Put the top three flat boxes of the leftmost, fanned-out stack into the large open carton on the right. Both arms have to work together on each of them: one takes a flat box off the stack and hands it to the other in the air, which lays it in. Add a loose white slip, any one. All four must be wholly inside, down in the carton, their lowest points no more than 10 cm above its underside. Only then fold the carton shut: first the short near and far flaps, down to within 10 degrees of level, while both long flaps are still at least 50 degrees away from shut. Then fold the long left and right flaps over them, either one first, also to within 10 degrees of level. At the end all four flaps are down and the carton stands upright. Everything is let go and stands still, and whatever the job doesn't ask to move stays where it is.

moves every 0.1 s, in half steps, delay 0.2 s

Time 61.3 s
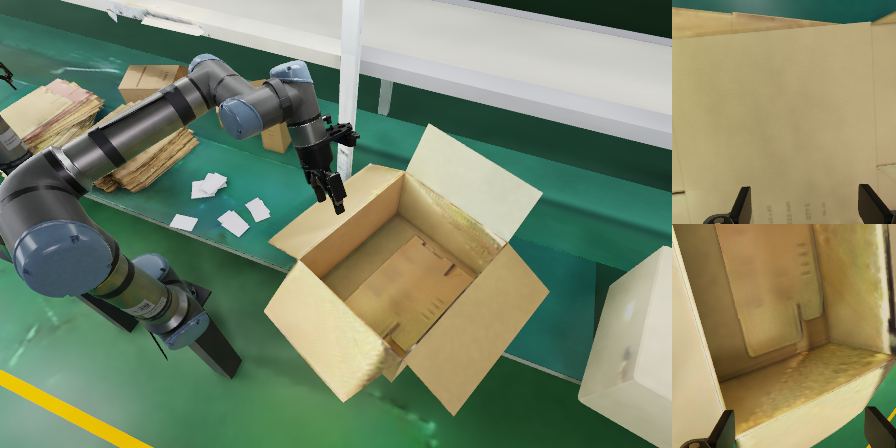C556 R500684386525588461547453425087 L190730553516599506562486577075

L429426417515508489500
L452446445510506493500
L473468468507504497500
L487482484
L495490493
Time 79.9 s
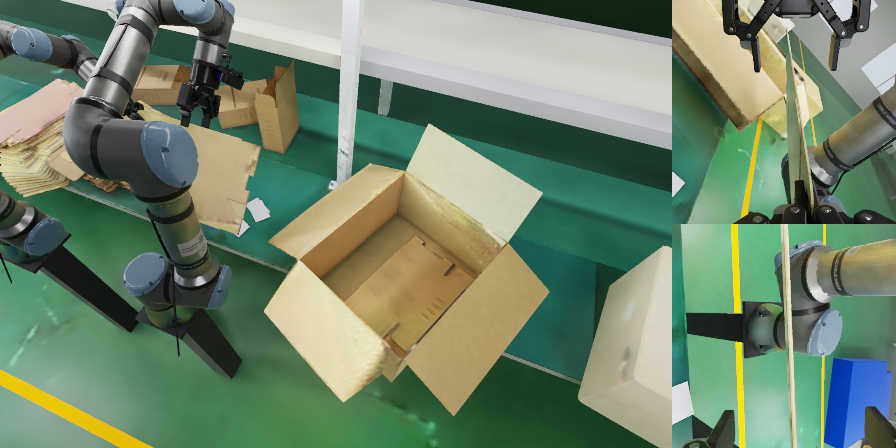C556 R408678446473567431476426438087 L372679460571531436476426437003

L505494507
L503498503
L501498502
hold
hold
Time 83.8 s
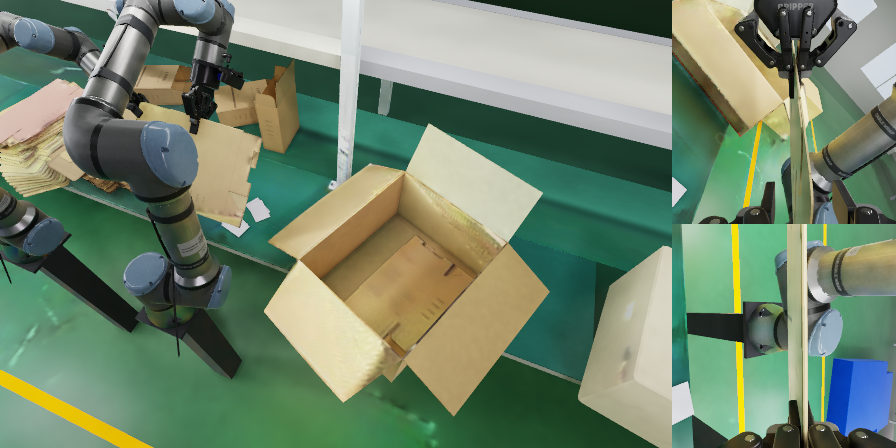C556 R408679446473567431476426438004 L373677462571531436476426437043

L500500500500500500519
hold
L500500500
hold
hold
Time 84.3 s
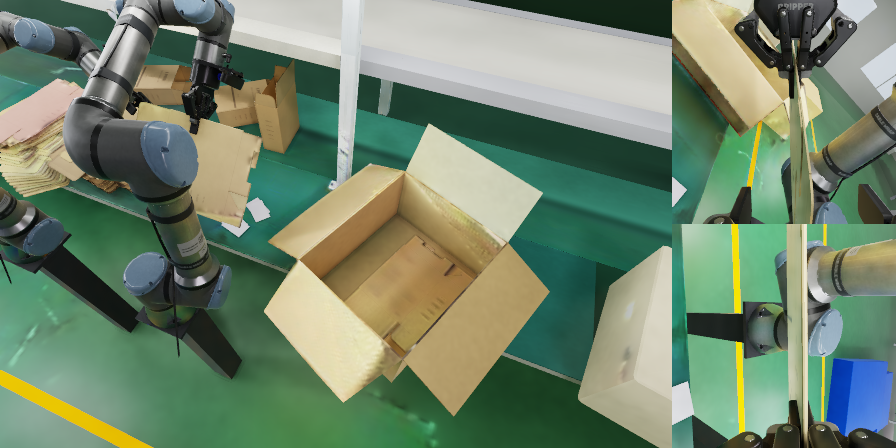C556 R408679446473567431476426438004 L373677462571531436476426437075

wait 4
L487474536
L475446574
L458424584496492506500
L443410584492482512500
L435416550487470521500
L429426518482460529500
L428434490479454533500
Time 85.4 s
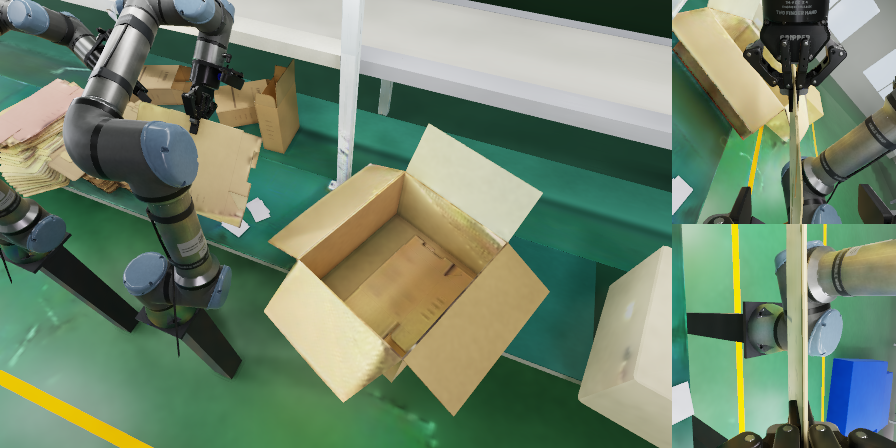C556 R408679446473567431476426438004 L367667472573532440483423438075

L427440473478450536500
L428446464477450536500
L428448459477448536500
L444462467481460528500
L462476477488472518500
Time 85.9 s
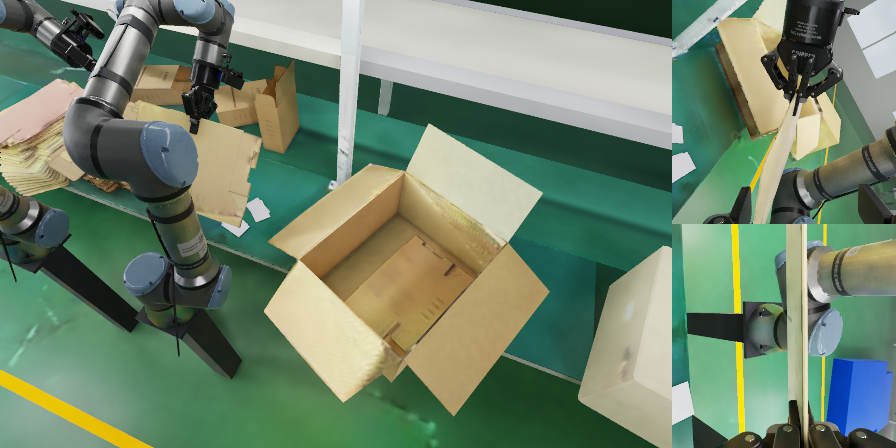C556 R408679446473567431476426438004 L358658470579540453510417446075

L479488487494484511500
L491494493496492506500
L496498495
hold
hold
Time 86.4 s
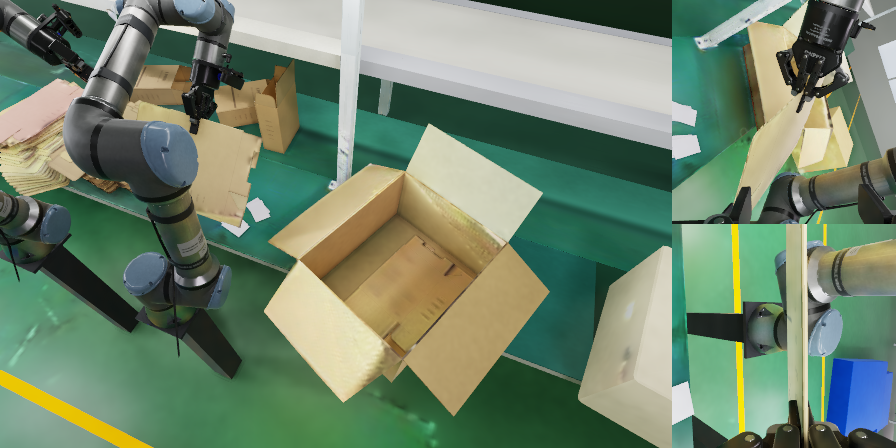C556 R408679446473567431476426438004 L353655467581544461523415452075

hold
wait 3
R505500496500498500496
R523498488504490500496
R552498473508480499496
R586496456514466498496
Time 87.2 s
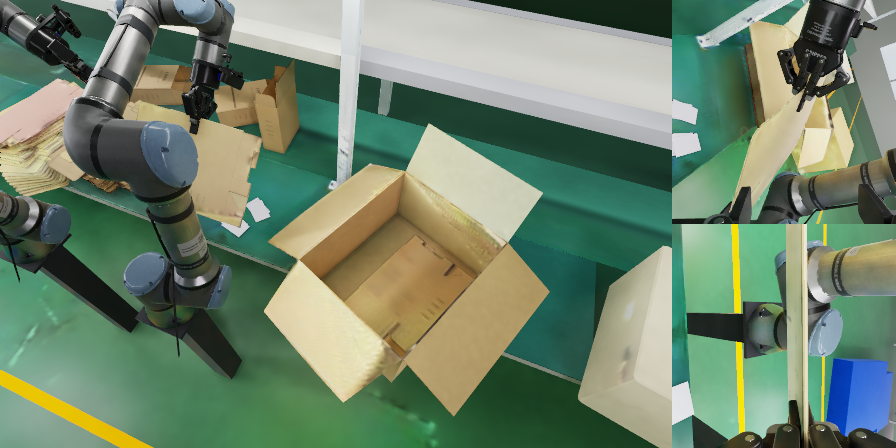C556 R408679446473567431476426437004 L353655467581544461523415452075

R620492439521452498496
R652486423523440497496
R680476411524428494496
R703466399520418491496
R720452389516410487496
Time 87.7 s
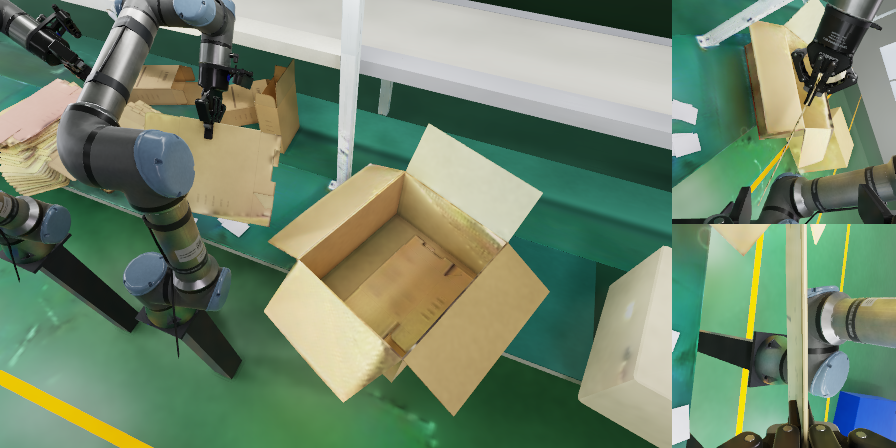C556 R424677438489574433490432427004 L353655467581544461523415452075

R730436381507404482496
R677444406504426483496
R677430401496426480496
R675414396488426477496
R682394382479422472496
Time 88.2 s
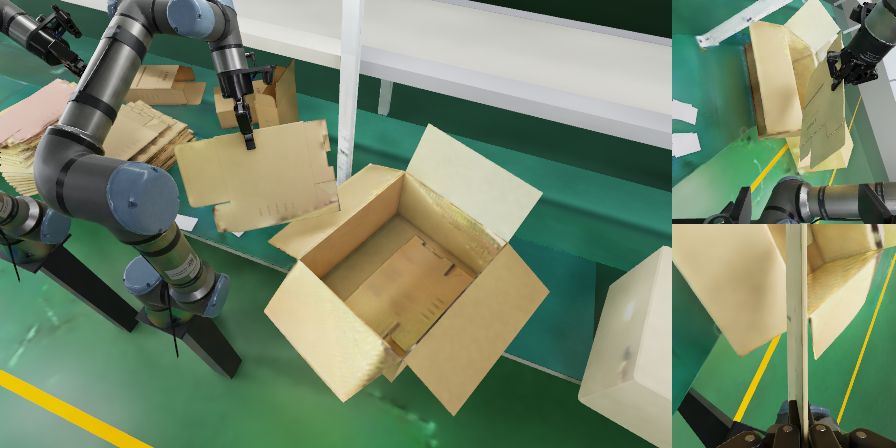C556 R455670422523577441519437425004 L353655467581544461523415452075

R682376371471422469496
R670362363463426466496
R648354364459434466496
R624354370454444465496
R600360378455454467496
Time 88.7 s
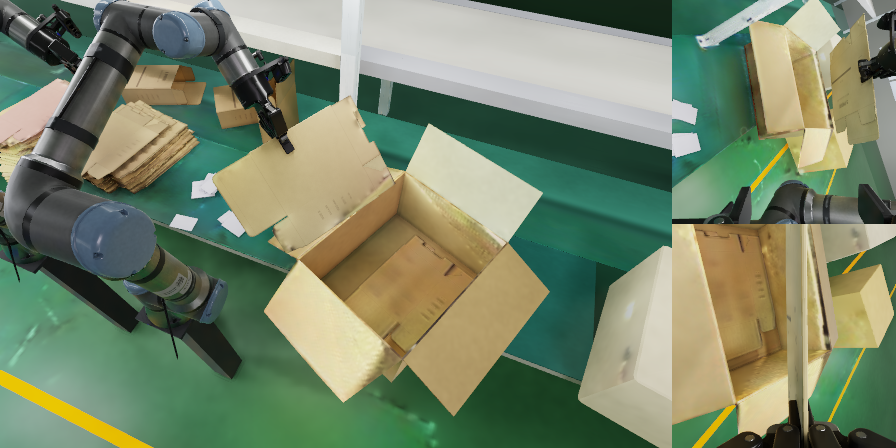C556 R482653404556564448535425445004 L353655467581544461523415452075

R578374392459464470496
R555394411464472477496
R537422434473482483496
R521450458482490488496
R511470476491494493496
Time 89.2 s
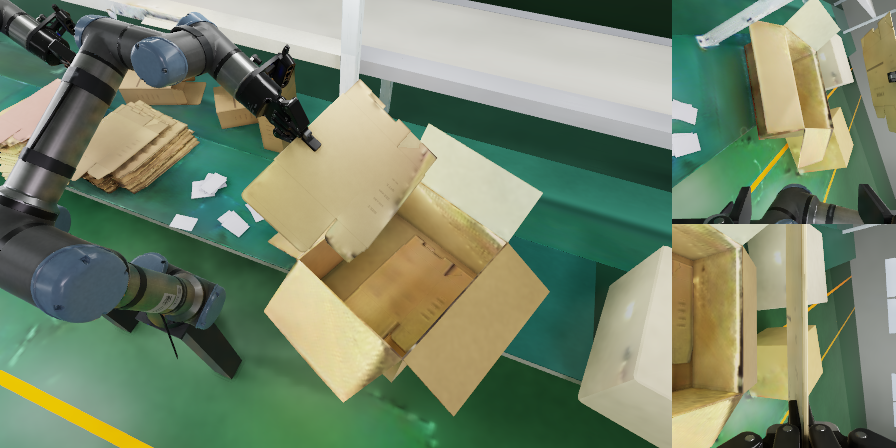C556 R495634387576543450532410471004 L353655467581544461523415452075

R505486487494498496496
R504492494
R503496497
hold
hold
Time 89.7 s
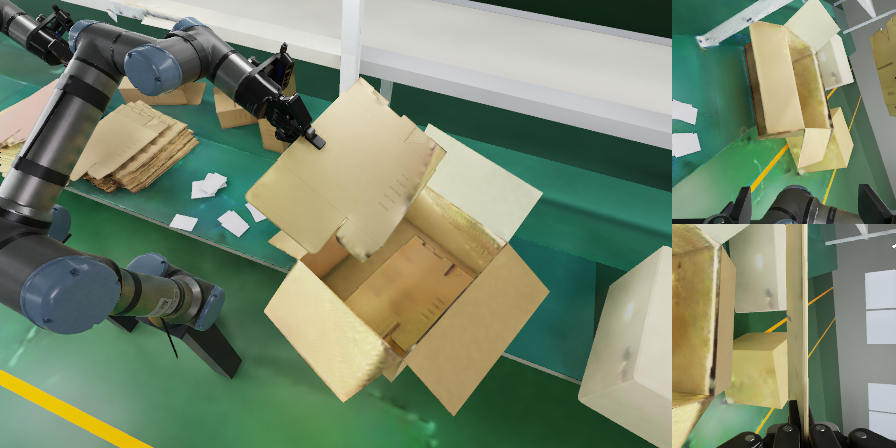C556 R496631385577539450530408475004 L353655467581544461523415452075

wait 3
R501504502
R508514508501502502496
R518528516502504506496
R531550526503506507496
R546574535503508512496
R560596542504510514496
R575618546505512517496
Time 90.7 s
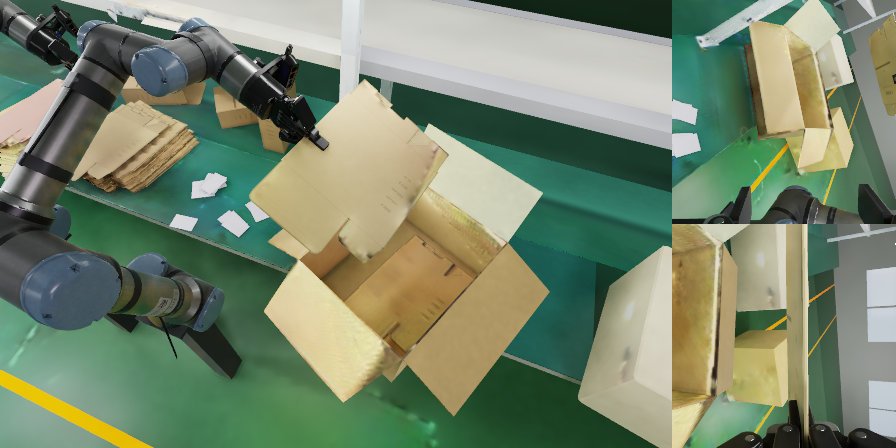C556 R499635387576541449531409474004 L353655467581544461523415452075

R589640544508514518496
R601662541509516520496
R611680535509516520496
R620698524511516521496
R625712511511514521496
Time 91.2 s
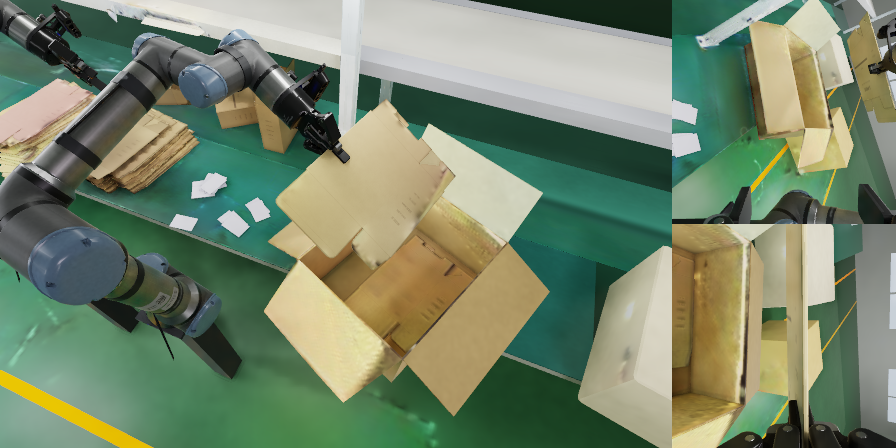C556 R511654394568549445537413468004 L353655467581544461523415452075

R626722498513512520496
R625728483513512520496
R594676481511508515496
R589678470510508513496
R585678459512506512496
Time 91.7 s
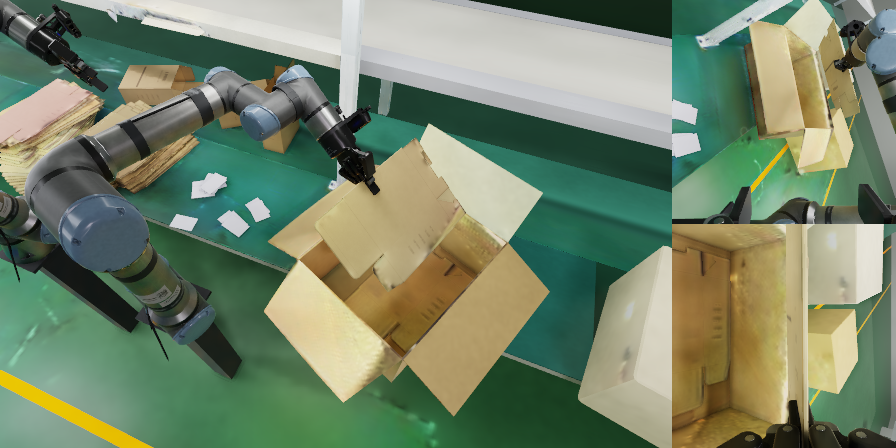C556 R531687394558560444544420460004 L353655467581544461523415452075

R584690448512506512496
R582696438514504511496
R575692432514504511496
R566678430513504510496
R556660432510502509496
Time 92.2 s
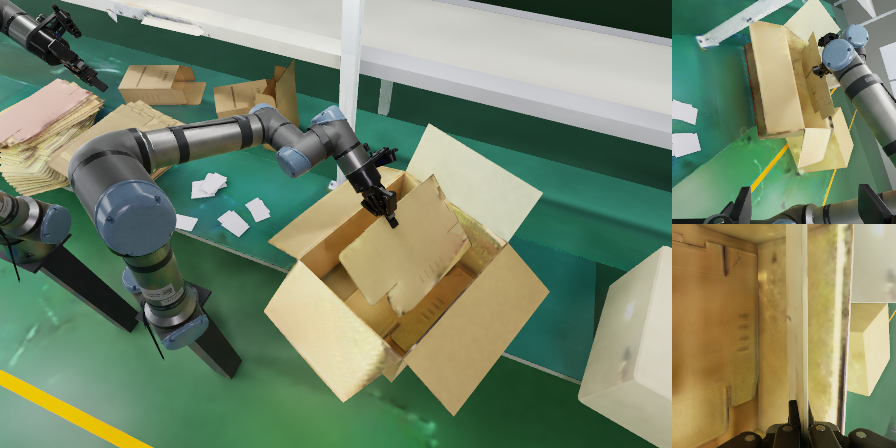C556 R544715387552566447548425454004 L353655467581544461523415452075

R543636438509502505496
R532610447506500504496
R520580461
R513552475
R507530486
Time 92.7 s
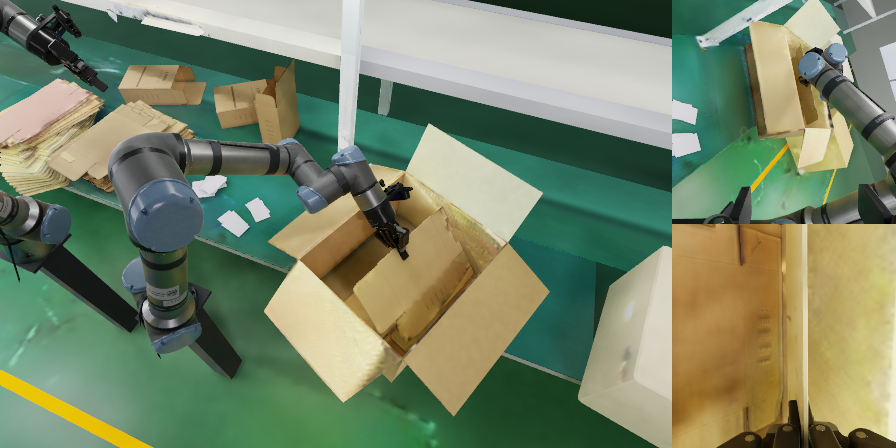C556 R550734378550570449549429450004 L353655467581544461523415452075

R503516492
R501510497
R499506498
R498504501
R498504501
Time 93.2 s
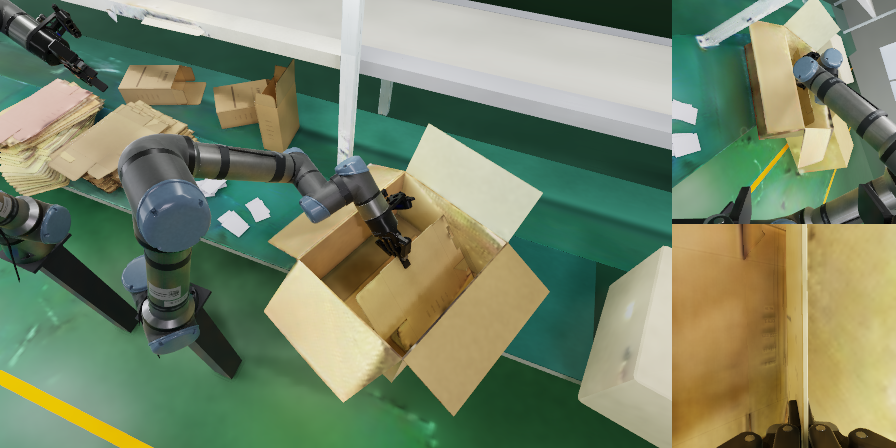C556 R551736377550570449550429450004 L353655467581544461523415452075

hold
hold
hold
R500500500500500500540
R500498500500500500540
